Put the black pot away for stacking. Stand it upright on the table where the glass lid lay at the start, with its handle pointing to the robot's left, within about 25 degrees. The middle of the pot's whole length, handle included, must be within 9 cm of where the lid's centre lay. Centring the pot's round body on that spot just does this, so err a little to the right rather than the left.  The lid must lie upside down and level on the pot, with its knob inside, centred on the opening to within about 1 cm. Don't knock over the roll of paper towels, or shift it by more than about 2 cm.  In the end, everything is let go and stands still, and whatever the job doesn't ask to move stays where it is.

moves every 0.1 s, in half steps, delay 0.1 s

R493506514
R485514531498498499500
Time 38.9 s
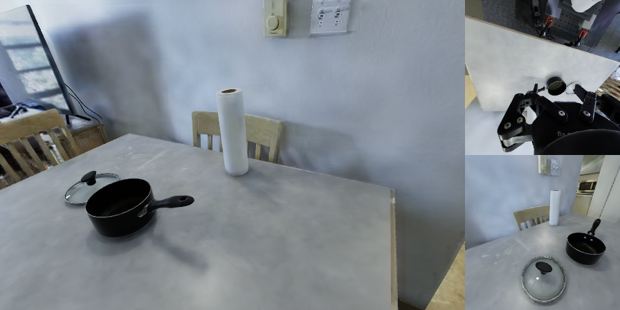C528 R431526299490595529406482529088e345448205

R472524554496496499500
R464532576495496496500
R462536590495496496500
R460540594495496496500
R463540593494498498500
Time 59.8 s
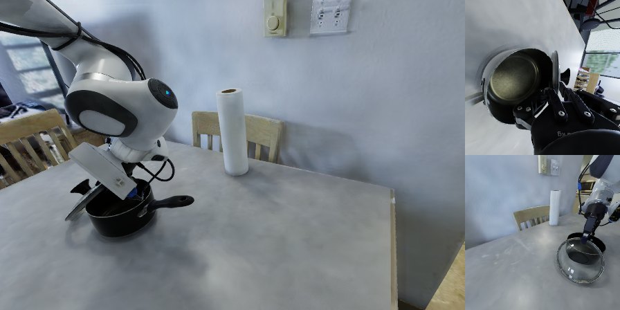C528 R407584377431570521433428520021e392456298

R462450510
R452420510495504490490
R444396508491504482490
R439370499488506468481
R436352490484504456483
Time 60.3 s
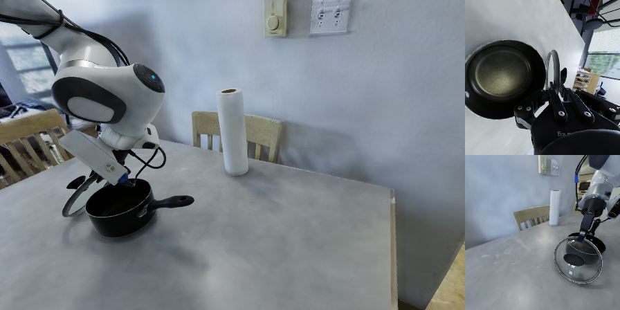C528 R402579382433572520431430520018e388453298

R445348482484506450484
R451352476484508450485
R468368472484510450485
R481386470484510450485
R494412470485512448490
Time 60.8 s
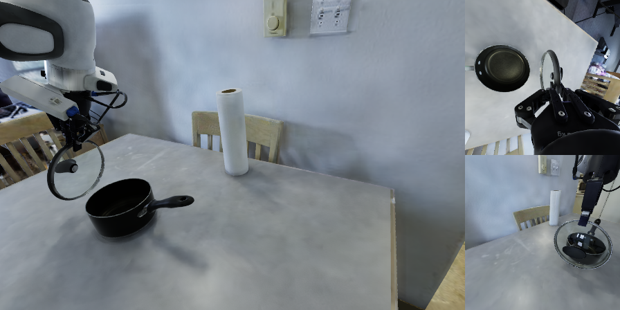C528 R393556385461592510412460525015e374440282

R499432472485512448490
R506460472485510448490
R511480474485510448490
R517492476485510448490
R521496478485510446490
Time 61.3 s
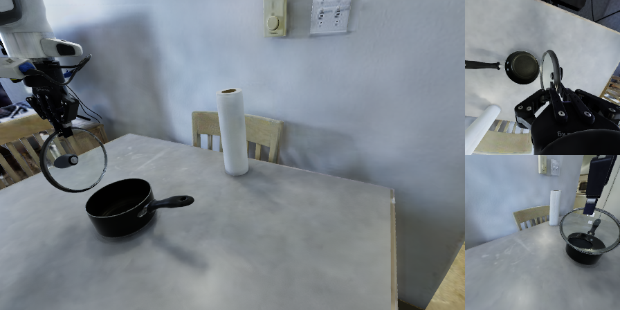C528 R392548384491600501405491530015e369437276

R522498480485510446490
R522500480485510446490
R524506479483510447490
R529510478481510446490
R535520480480510444490
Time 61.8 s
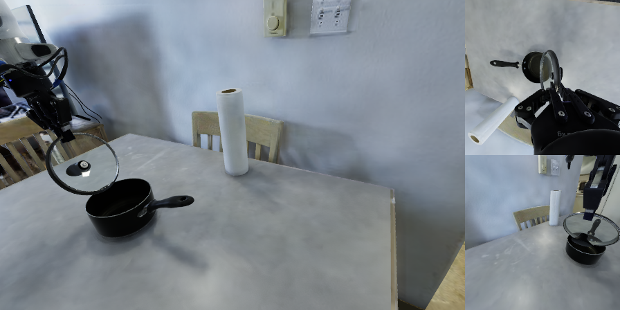C528 R394551383523597493408525530015e366438279

R538530484478510441490
R539536486478510441490
R540540489479510440490
R541538491481510440490
R541530493484510443490
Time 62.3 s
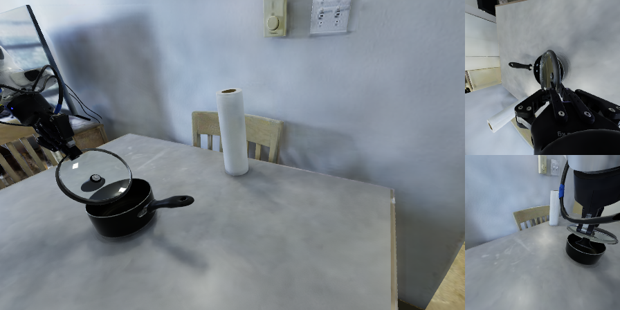C528 R397562380552583481421556526015e363443290

R537514496487508453490
R537504498489508458490
R539492499492508463490
R537484496493508466490
R536480496494508468490
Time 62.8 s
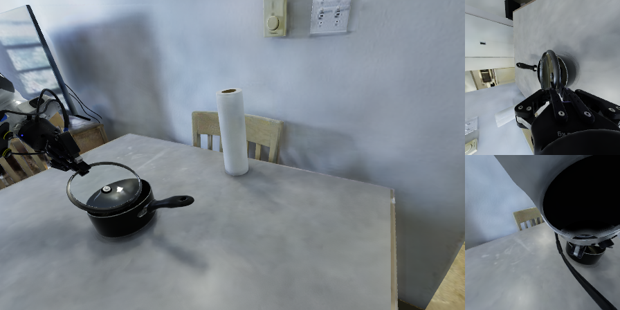C528 R399573379570566473438575520015e358454304

R532478494494506468490
R530472494497506473490
R528472493497506473490
R530472494497506473490
R530472494495506473490
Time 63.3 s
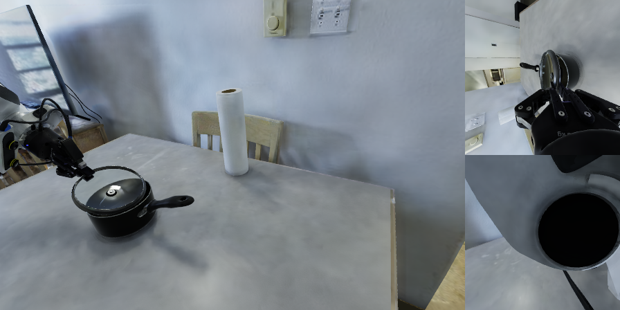C528 R401577379576558471445582518015e355459309

R527468495497506478490
R525464494498506480490
R525458496500506483490
R524454493502506484490
R524454493501504485490
